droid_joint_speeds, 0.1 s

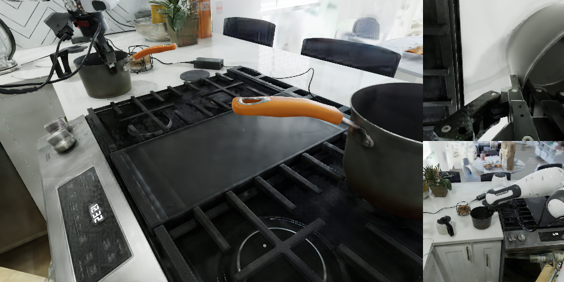R joints -3 8 -9 -116 4 137 24, 625 -128 92, 20 -3 -98, 62 78 11, 4. Camera -58 -641 333, 80 25 -54, 26 -96 -5

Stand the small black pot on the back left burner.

[0.00, 0.00, 0.00, 0.00, 0.00, 0.00, 0.00, 1.00]
